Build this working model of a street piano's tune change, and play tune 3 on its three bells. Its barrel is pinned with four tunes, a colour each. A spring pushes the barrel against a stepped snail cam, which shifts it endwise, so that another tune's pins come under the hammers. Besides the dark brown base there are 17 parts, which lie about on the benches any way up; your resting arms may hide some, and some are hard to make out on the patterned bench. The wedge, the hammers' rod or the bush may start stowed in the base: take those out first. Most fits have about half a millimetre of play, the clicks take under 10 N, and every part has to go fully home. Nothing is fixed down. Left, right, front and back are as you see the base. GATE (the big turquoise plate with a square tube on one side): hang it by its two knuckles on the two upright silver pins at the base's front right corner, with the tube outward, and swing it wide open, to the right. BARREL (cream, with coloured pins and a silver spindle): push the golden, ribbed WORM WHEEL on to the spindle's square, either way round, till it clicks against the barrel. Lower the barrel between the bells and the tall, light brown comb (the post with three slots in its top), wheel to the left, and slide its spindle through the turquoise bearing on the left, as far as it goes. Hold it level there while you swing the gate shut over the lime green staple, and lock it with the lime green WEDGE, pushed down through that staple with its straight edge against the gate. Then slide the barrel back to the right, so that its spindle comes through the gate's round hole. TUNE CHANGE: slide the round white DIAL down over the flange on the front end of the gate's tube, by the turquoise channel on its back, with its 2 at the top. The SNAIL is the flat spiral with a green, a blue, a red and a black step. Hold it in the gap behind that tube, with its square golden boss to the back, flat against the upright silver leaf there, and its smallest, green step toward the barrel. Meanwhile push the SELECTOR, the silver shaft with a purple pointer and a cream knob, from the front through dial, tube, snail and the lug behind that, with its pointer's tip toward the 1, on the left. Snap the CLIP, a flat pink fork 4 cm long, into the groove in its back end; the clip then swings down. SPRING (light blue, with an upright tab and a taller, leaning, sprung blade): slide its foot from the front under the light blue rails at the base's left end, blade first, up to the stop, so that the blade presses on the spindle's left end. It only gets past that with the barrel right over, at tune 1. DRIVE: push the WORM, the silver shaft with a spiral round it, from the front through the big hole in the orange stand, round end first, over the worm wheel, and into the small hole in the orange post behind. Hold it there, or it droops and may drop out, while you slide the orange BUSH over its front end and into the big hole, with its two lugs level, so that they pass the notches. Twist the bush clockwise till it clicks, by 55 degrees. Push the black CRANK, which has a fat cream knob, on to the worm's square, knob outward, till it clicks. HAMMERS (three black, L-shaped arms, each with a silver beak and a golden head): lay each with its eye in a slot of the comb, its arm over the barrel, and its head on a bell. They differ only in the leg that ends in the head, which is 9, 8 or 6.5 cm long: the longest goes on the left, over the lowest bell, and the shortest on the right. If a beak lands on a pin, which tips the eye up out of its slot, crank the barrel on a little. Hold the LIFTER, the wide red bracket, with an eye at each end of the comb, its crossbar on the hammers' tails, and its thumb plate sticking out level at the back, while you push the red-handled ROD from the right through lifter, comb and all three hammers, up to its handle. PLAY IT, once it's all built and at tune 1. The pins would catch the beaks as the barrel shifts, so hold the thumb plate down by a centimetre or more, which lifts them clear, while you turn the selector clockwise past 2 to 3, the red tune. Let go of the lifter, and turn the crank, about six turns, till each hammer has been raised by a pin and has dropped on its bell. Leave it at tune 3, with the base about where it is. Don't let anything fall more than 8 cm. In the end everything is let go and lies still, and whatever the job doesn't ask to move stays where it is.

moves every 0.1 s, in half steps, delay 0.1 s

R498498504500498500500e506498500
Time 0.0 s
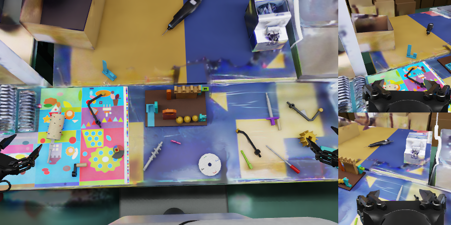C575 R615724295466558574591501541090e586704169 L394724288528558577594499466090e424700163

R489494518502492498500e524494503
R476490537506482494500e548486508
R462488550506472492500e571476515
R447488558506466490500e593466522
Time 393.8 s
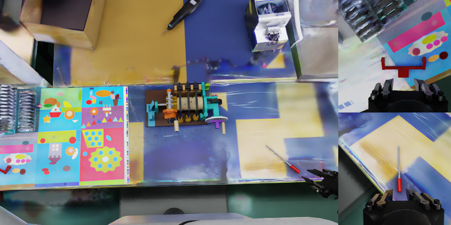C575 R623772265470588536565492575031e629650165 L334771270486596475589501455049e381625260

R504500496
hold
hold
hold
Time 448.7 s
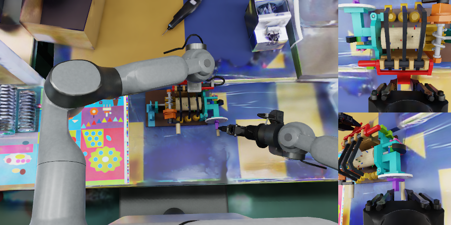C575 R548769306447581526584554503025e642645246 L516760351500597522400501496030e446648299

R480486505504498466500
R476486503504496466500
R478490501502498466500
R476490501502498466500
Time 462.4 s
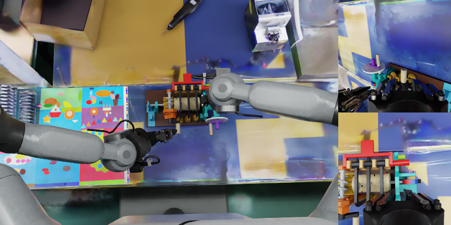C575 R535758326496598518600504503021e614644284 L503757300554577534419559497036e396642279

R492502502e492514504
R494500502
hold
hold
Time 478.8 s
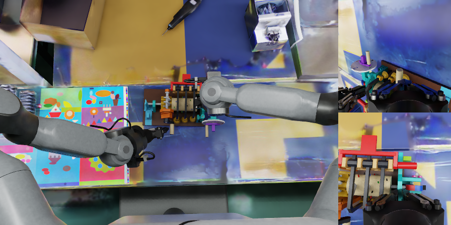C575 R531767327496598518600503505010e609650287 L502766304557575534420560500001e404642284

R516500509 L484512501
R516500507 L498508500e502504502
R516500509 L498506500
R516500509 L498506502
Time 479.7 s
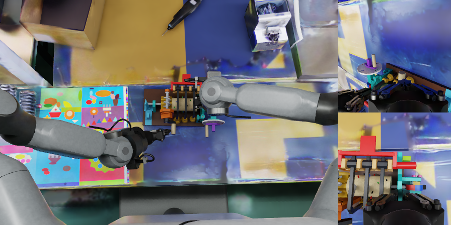C575 R531767327497598518600503503010e609650287 L501764302557575533421561500004e403641284

R508500504 L502490498500502504527
R508500504500504498490 L500494496500500504509
R506500502 L502492498500500504500
R506500502 L500494500
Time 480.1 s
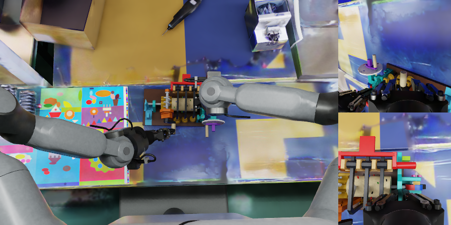C575 R531767327497598518600502502010e608650287 L501763302555577533419559500035e403639284

R504500502500506498490
R500500500500508498490
Le492504494
Le492504494
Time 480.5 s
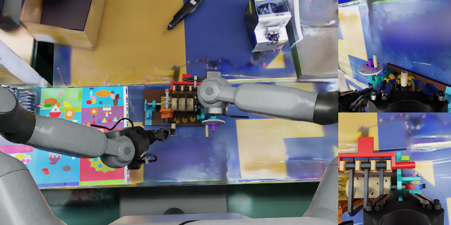C575 R531767327499598518600502499010e608651287 L502762302555577533419558501036e404638284

L498504498
hold
hold
hold
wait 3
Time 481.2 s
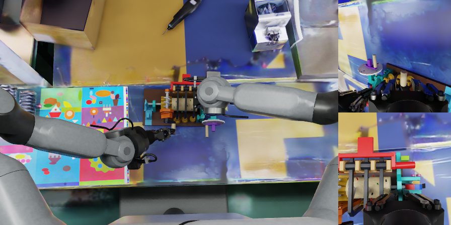C575 R531767327499598518600501498010e608651287 L501762302555577533418558500036e403639284

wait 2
L504506504
L508514506
L508512504
L506510504
L508510506
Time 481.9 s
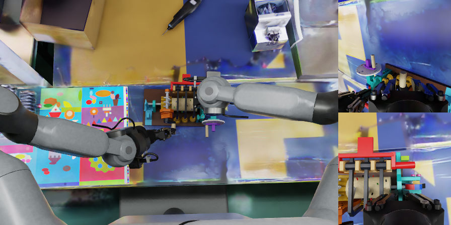C575 R531767327499598518600501498010e608651287 L502764303555577533418558500036e404641285

L508510504
L506506502
L506506502
L508506502
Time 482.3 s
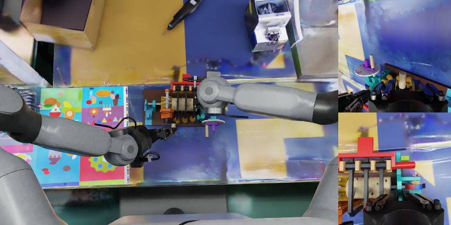C575 R531767327499598518600501498010e608651287 L503766303555577533418558500036e405642285

L508506502
L506508504
L506506504
L504504500500500500464
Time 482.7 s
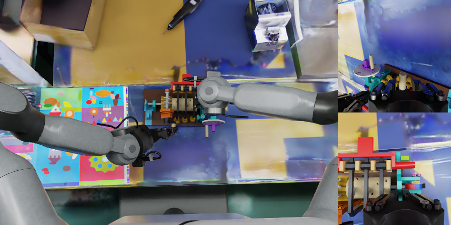C575 R531767327499598518600501498010e608651287 L504768304555577533418558500036e406643286

L504500498500500500464
L502500500500500500477
L502500500500500498485
L502498500500500498485
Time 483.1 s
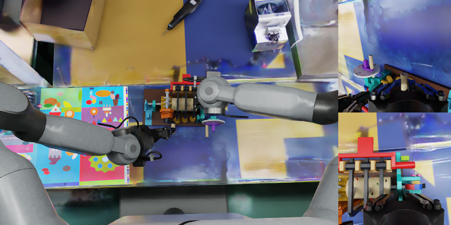C575 R531767327499598518600501498010e608651287 L505768304555577533418558501016e407644286

L500500500500500500485e504494504
hold
hold
hold
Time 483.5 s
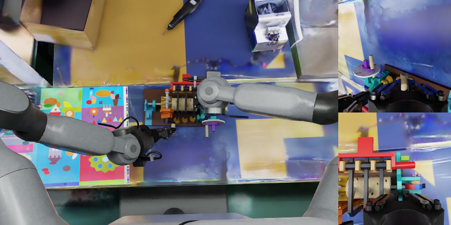C575 R531767327499598518600501498010e608651287 L505768304555577533419558500016e407643286

hold
L504490500
L510480500
L512472501
L508468500
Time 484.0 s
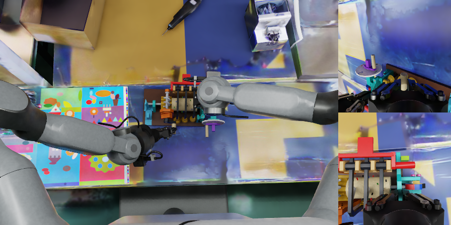C575 R531767327499598518600501498010e608651287 L506766304555577533418558500016e407642287

L500468500
L496470502
L490474502
L484476501
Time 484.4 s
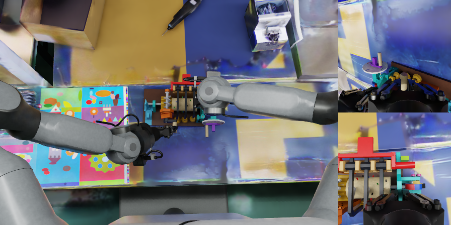C575 R531767327499598518600501498010e608651287 L506760304555577533419558501016e406638286

L480480501
L476484501
L484492501
L492498500e488502491
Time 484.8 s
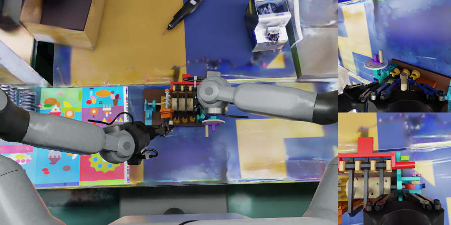C575 R531767327499598518600501498010e608651287 L502756304555577533419558501016e402634283

Le492504494
hold
hold
hold
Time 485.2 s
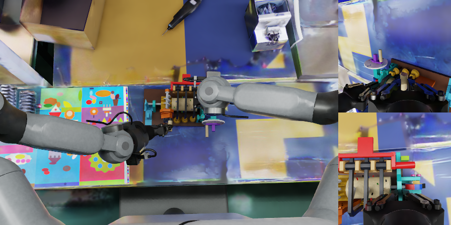C575 R531767327499598518600501498010e608651287 L502756304555577533419558501016e401634282

L484498499
L470492499
L462498500
L462506500
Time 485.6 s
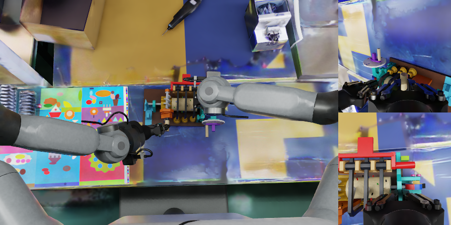C575 R531767327499598518600501498010e608651287 L498755304555577533419558501016e398633280

L464516500
L466524500
L474532501
L478538501
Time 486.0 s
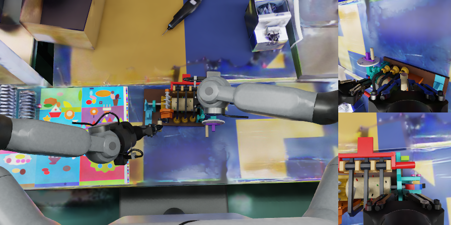C575 R531767327499598518600501498010e608651287 L492758304555577533419558501016e395633278

L488540499
L496540498
L506538498
L514536499
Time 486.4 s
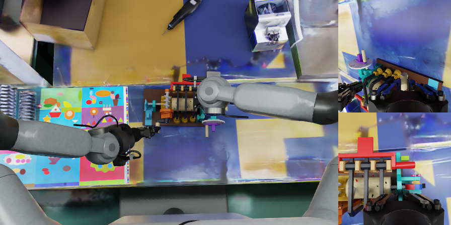C575 R531767327499598518600501498010e608651287 L491765304555577533419558501016e397638279

L522530499
L526526499
L532518497
L534510498
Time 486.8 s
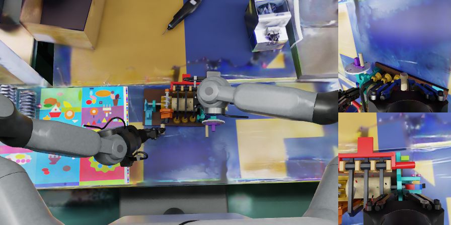C575 R531767327499598518600501498010e608651287 L496770304555577533419558501016e401643282

L534500498
L534494498
L532484497e525490519
L530476497e523482517
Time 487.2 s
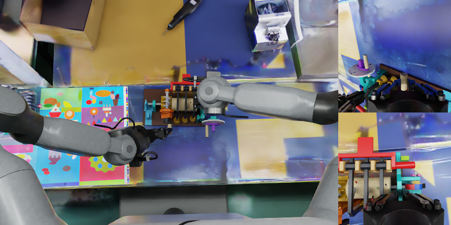C575 R531767327499598518600501498010e608651287 L502770304554577533418558500016e406645285

L524466497
L518462497
L510458500
L500460500
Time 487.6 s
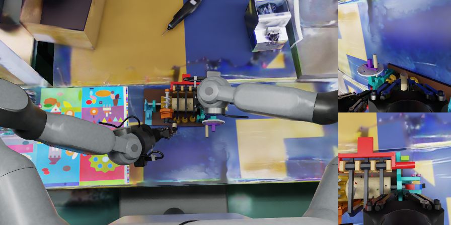C575 R531767327499598518600501498010e608651287 L506764304555577533418558500015e408641287

L490462500
L482466501
L472474501
L466480500
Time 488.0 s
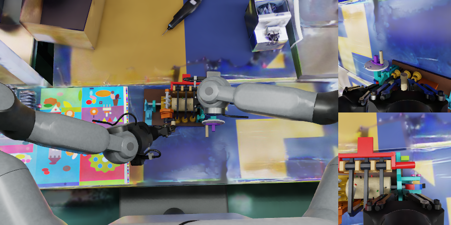C575 R531767327499598518600501498010e608651287 L504757304555577533419558501015e404635285

L462490500e461488470
L460498500e463494470
L476502499
L480508499
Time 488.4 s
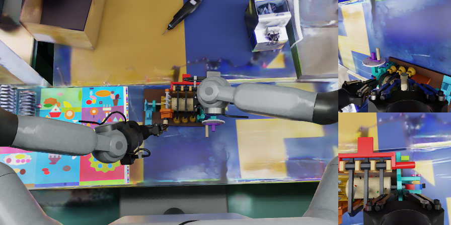C575 R531767327499598518600501498010e608651287 L497755304555577533419558501015e397632280

L478510499
L474512499
L482510499
L488510499
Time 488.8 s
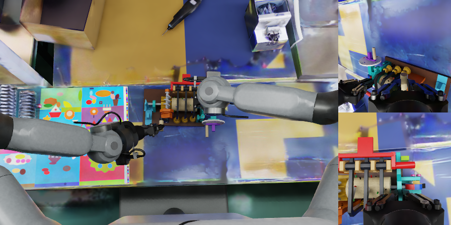C575 R531767327499598518600501498010e608651287 L494756304555577533419558500015e396632278

L492510500
L490512500
L492512498
L492512498
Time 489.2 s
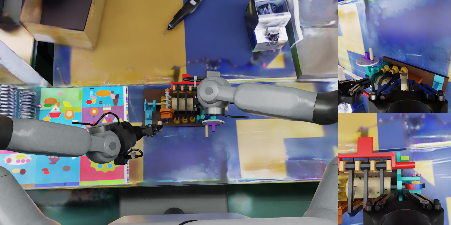C575 R531767327499598518600501498010e608651287 L492758305555577533419558501015e395633278

L492510498
L494510498
L496508498
L496504498
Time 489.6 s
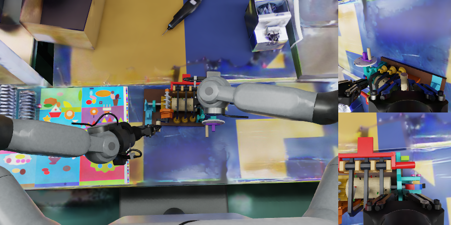C575 R531767327499598518600501498010e608651287 L491759305555577533419558500015e395633278

hold
hold
hold
L496508498
L494516500
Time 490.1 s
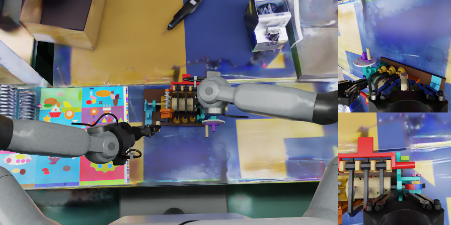C575 R531767327499598518600501498010e608651287 L491760305555577533419558501015e395634278

L494522500
L496522500
L498520500
L500516500
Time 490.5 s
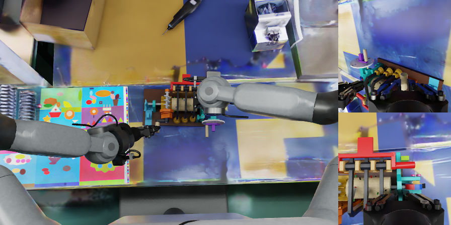C575 R531767327499598518600501498010e608651287 L490763304555577533419558501015e396636278

L500514500
L498510500
L500508500
L502510500
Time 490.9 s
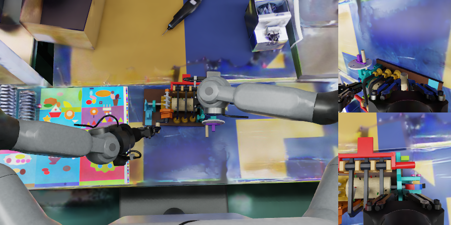C575 R531767327499598518600501498010e608651287 L491765304555577533419558501015e396637279

L502512500
L502512500
L500508500
L500504500
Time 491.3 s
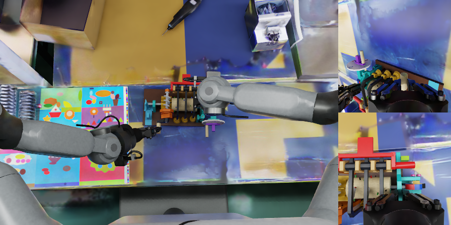C575 R531767327499598518600501498010e608651287 L491767304555577533419558501015e397639279

hold
hold
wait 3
L508514500
L516526501
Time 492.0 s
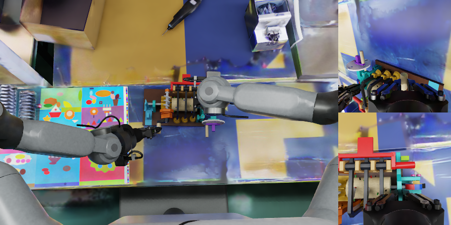C575 R531767327499598518600501498010e608651287 L492767304555577533419558501015e398640280

L526524499
L530518499
L534508500
L534502500
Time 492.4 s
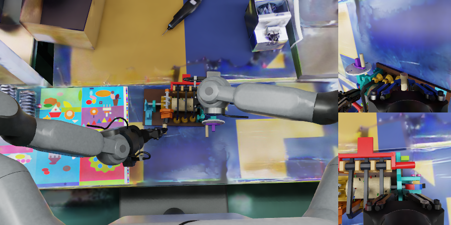C575 R531767327499598518600501498010e608651287 L498771305555577533419558501015e403644283

L534492498e529496521
L534484498e527488519
L532472497
L530462497
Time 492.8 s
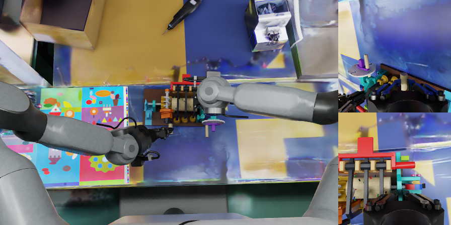C575 R531767327499598518600501498010e608651287 L503770305554578533418557500015e407644286

L522456499
L514454501
L500454502
L490458502
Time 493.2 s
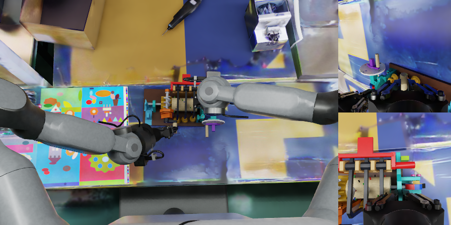C575 R531767327499598518600501498010e608651287 L506762304555577532418558500016e407639287

L478466501
L472472501
L464480500
L460488500e461486470
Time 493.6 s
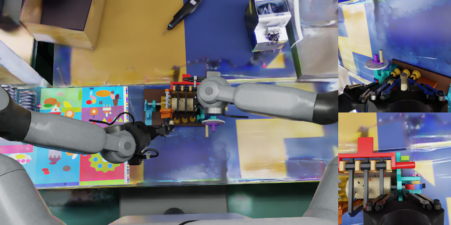C575 R531767327499598518600501498010e608651287 L502756304555577533419558501015e402634283

L460500500e463494470
L460508500
L464516500
L466524500
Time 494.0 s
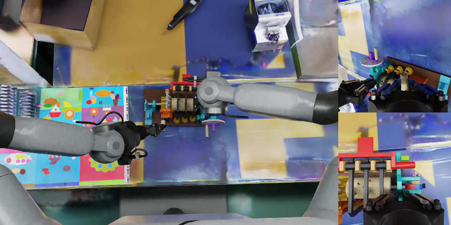C575 R531767327499598518600501498010e608651287 L495756304555577533419558500015e396632279

L476528501
L482534501
L492536502
L498538502
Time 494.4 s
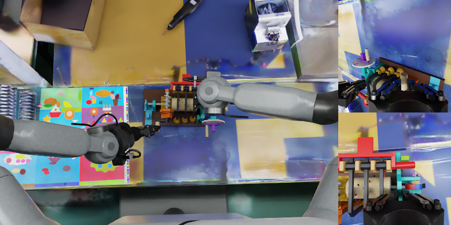C575 R531767327499598518600501498010e608651287 L490762304555577533419558500015e395635278

L508536500
L514534501
L522530501
L526524501
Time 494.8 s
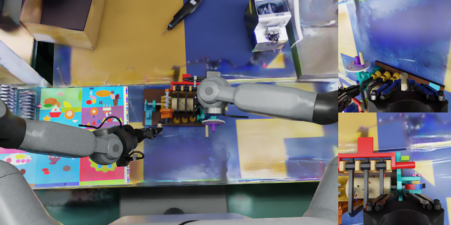C575 R531767327499598518600501498010e608651287 L493769304555577533419558501015e399641281

L530516501
L532508501
L534498500e531502521
L534490498e531496521
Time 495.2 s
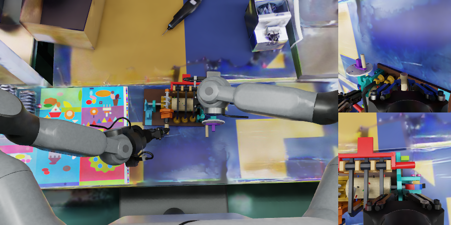C575 R531767327499598518600501498010e608651287 L500771305555577533419558500015e404644284

L532480497
L532472497
L530460497
L522454499
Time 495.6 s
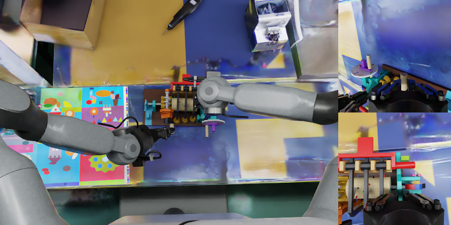C575 R531767327499598518600501498010e608651287 L504768304554578533418557500015e408643287

L512452501
L500454502
L486460501
L478466501
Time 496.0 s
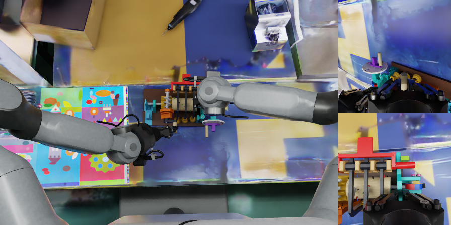C575 R531767327499598518600501498010e608651287 L506760304555577532419558500015e406638286

L478480501
L482490501
L486496501
L486496501e479502485
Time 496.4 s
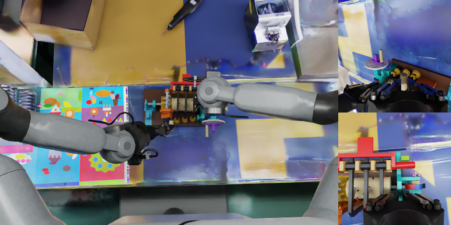C575 R531767327499598518600501498010e608651287 L503756304555577533419558501015e402634284

L486498499e479504483
L486498499
L488500499
L490500500
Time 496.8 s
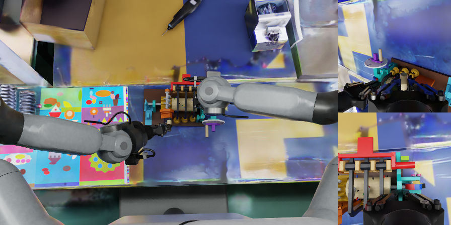C575 R531767327499598518600501498010e608651287 L501755304556576533419559501015e400634282

L492502500
L494502500
L494502500
L494502500
L494502500
L496502500
L496502500
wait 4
L488500499
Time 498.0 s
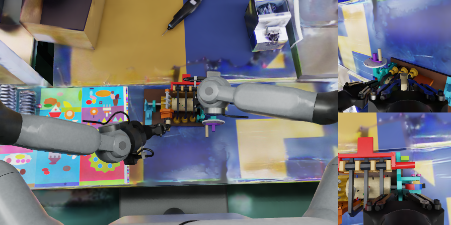C575 R531767327499598518600501498010e608651287 L500755304555577533419558501015e399633281

L478500499
L474504499
L476506499
L478510499
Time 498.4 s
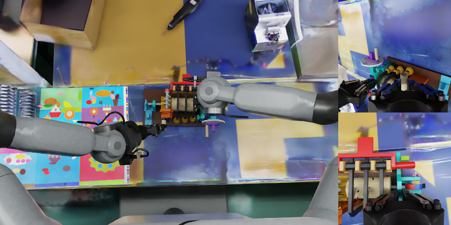C575 R531767327499598518600501498010e608651287 L495755304555577533418558500015e396632279

L484512499
L488512499
L488516501
L490520500
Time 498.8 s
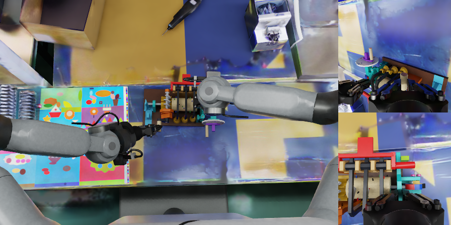C575 R531767327499598518600501498010e608651287 L492758304555577533419558501015e395633277

L492520500
L494516500
L496510500
L498510500
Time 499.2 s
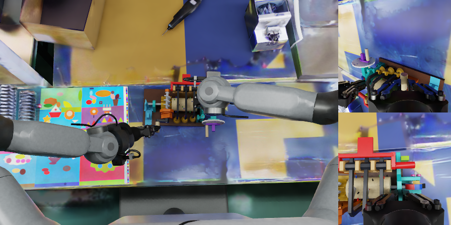C575 R531767327499598518600501498010e608651287 L490761304555577533419558501015e395635277

L500512500
L500514500
L500512500
L500512500
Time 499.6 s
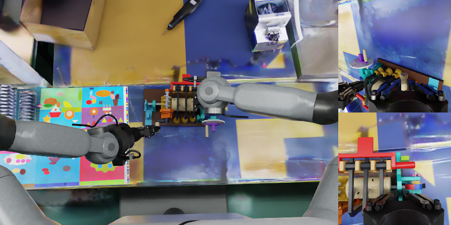C575 R531767327499598518600501498010e608651287 L490763304555577533419558501015e395636278

L500508500
L500504500
hold
hold
